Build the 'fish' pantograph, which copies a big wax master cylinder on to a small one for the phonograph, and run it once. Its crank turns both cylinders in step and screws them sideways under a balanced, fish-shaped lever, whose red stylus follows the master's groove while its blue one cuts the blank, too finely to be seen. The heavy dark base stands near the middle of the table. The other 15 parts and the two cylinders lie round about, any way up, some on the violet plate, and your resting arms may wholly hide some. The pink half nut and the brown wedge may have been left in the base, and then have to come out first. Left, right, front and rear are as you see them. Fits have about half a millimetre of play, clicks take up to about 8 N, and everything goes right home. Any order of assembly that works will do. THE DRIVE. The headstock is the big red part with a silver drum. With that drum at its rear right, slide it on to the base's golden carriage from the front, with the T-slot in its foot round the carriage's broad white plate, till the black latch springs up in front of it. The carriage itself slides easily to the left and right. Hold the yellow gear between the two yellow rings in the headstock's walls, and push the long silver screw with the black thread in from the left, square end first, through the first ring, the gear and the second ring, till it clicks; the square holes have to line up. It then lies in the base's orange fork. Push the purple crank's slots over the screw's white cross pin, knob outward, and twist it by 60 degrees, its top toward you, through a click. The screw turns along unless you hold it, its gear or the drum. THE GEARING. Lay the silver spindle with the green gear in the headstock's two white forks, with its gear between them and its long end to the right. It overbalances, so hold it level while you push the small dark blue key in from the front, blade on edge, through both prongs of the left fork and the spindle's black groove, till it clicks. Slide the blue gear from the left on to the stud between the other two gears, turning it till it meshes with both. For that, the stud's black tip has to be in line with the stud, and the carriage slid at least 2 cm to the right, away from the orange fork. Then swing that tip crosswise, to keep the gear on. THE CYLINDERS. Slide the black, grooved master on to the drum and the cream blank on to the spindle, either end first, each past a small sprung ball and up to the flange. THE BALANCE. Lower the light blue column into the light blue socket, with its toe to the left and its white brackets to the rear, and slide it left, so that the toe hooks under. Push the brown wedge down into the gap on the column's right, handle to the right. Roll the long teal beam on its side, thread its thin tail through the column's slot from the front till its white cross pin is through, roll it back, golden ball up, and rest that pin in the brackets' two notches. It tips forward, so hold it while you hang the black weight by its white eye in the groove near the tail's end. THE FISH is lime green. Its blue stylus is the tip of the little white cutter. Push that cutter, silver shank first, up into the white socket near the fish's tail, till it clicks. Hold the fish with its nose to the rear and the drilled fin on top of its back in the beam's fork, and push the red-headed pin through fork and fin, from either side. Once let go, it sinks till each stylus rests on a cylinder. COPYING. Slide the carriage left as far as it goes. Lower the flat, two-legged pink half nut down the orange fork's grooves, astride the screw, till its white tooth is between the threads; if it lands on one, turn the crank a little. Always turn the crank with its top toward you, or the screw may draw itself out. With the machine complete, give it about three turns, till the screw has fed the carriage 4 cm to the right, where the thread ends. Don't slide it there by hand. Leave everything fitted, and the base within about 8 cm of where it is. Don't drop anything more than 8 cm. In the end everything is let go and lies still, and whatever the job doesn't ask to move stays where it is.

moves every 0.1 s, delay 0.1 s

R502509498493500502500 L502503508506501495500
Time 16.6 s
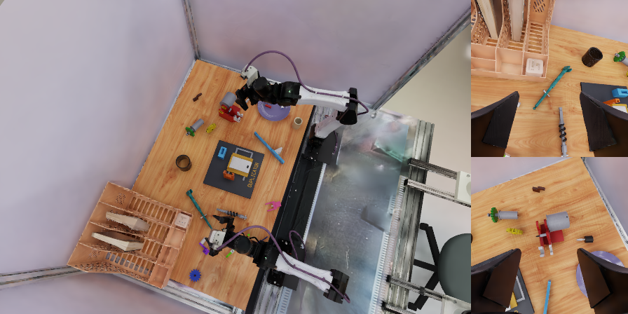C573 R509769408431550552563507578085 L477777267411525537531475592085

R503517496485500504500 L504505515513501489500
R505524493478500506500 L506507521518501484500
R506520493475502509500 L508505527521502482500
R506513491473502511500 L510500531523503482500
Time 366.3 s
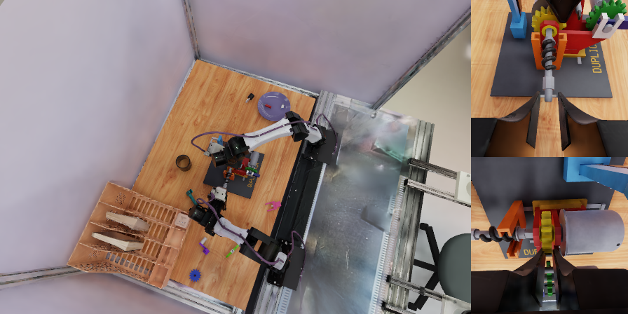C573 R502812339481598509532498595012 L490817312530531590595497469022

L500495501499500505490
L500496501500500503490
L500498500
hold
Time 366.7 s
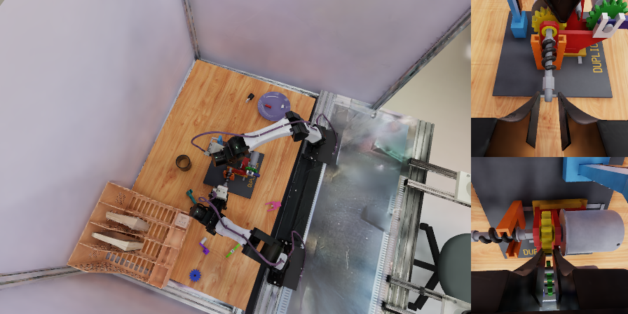C573 R502812339481598509532497595012 L490816312529534589595499470022

hold
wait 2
R498500499499501501514
R498500499499501501507
R498500499499501501506
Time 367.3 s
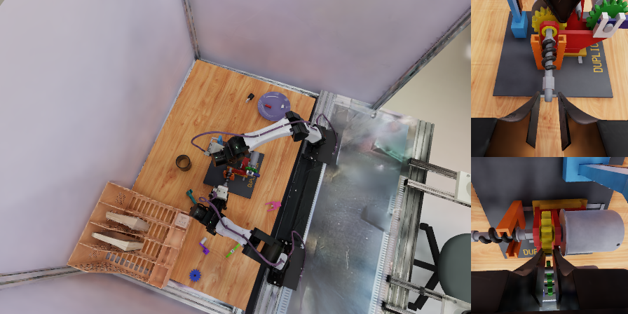C573 R502812339481598509532498595017 L490816312529534590595499470022

hold
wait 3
R499492500
R498484501
R497470501
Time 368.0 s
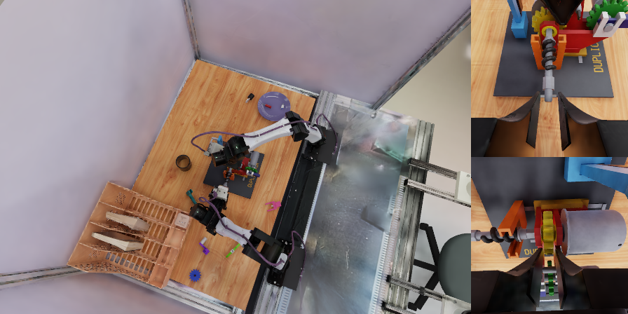C573 R502812339481598508532499595019 L490816312529534590595500470022

R496460501
R499473502
R503492504503499496500
R508507506504499493500
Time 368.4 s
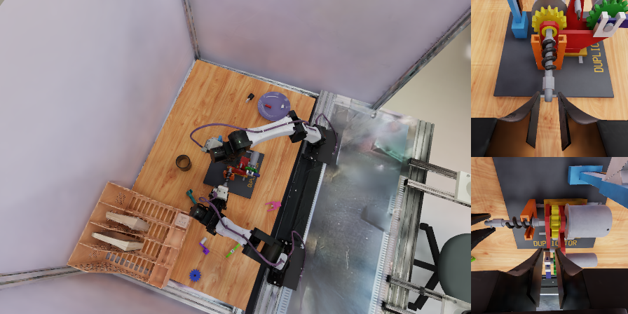C573 R499799337475597505532503595019 L490816312529534590595500470022

R505510505503499494500
R500507503502499497500
R498504503
R497503502
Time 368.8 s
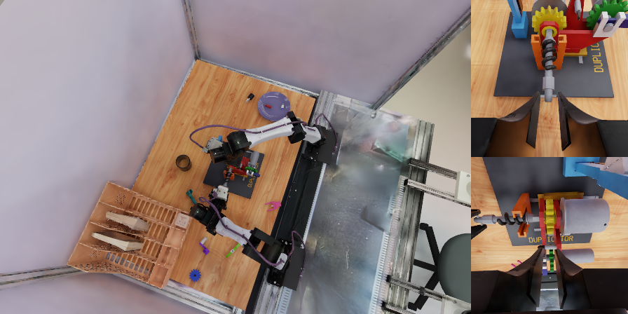C573 R502801338481598507532499595019 L490816312529534590595500470022

R497502502
R498502503
R499500503
R499500503
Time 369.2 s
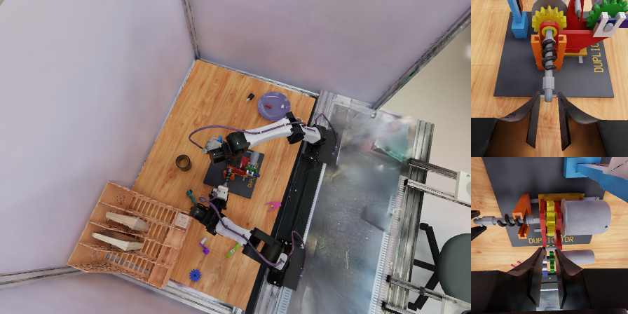C573 R501801338481598507531499595019 L490816312529534590595500470022

R499500503
R499500502
hold
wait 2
R505492505496507504540
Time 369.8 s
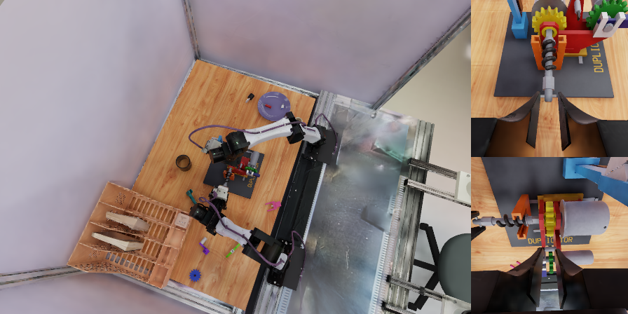C573 R501801338481598507531499595019 L490816312529534590595500469022

R509484509492512507540
R515477514487518510540
R512463513482521516528
R509459512480522519522
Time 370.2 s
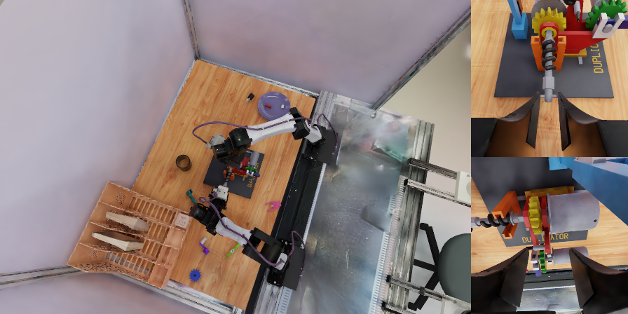C573 R506801343482598507540501592067 L490816312529533590595500469022

R507464511479521519511
R505473512479521517500
R504478515479520516500
R502479519479520517500
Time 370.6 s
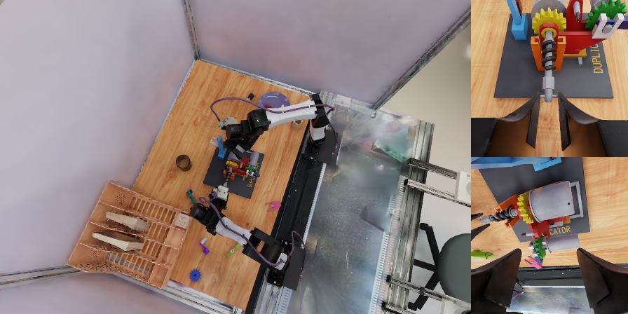C573 R511792351468595498557521579083 L490816312529533590595500469022

R501478522480520518500
R503480525481519520500
R504482527482518521500
R505486529482516522500
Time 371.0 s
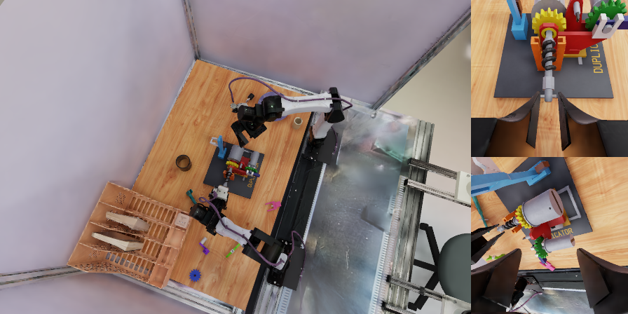C573 R515789362456589494569539561083 L490816312529533590595500469022

R504487531483516523500
R498488519487510519500
R495489519488508519500
R493490522489507519500
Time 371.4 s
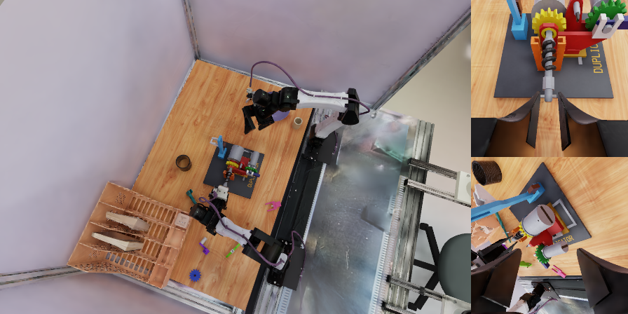C573 R520788374442581494572555542083 L490816312529533590595500469022

R496495523489507517500
R498493526491507517500
R495490519493504518500
R495491516494502517500
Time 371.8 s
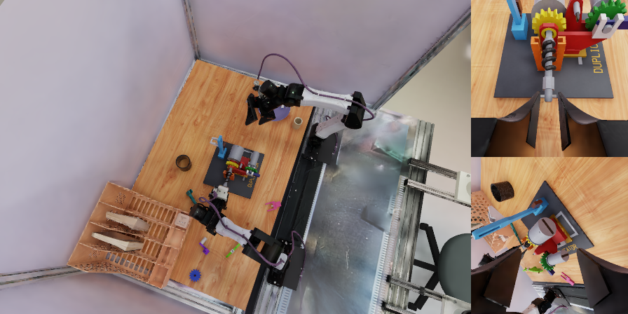C573 R521789384433574496570565529083 L490816312529533590595500469022

R495492514495501515500
R495491509496500514500
R496491506497499513500
R497492503498498511500
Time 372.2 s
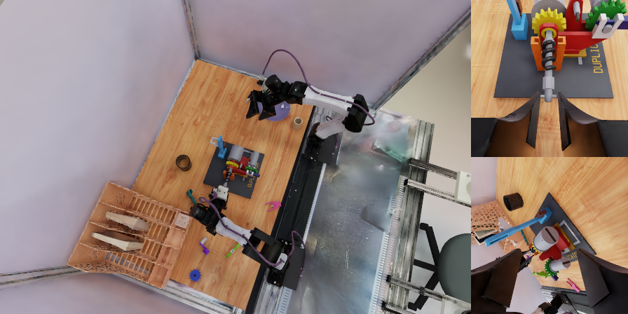C573 R522790391427568497566572522083 L490816312529533590595500469022

R497491503498498511500
R497492502499498510500
R498493502499498510500
R499493502499498509500
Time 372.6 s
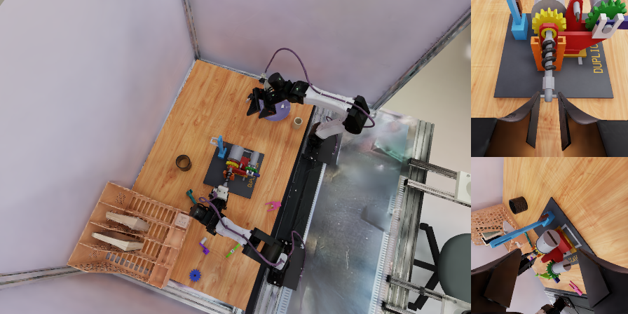C573 R522790394424565498564575519083 L490816312529533590595500469022

R498492500499498509500
R497492498500497508500
R496493494500496507500
R496493494500496507500
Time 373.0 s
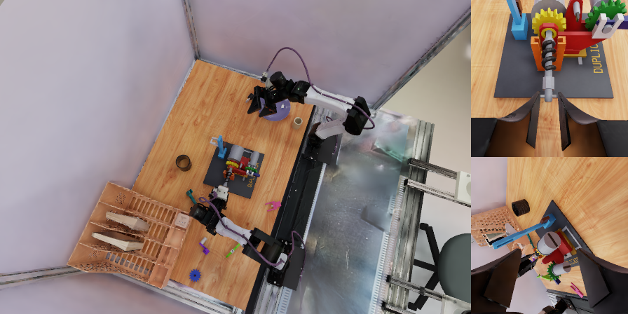C573 R523790395423564499562576517083 L490816312529533590595500469022

R496493494500496506500
R496493494500496506500
R497494495500497505500
R498495496500498504500
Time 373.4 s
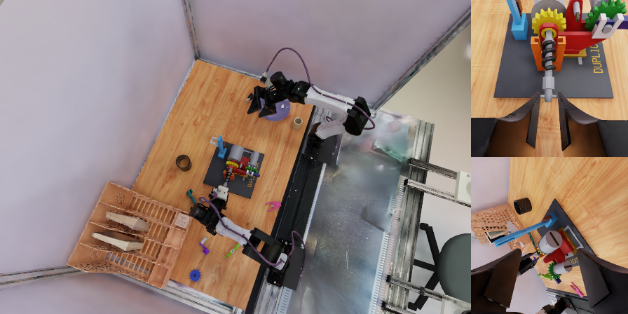C573 R522789395421561497560578518083 L490816312529533590595500469022

R499497498
hold
hold
hold
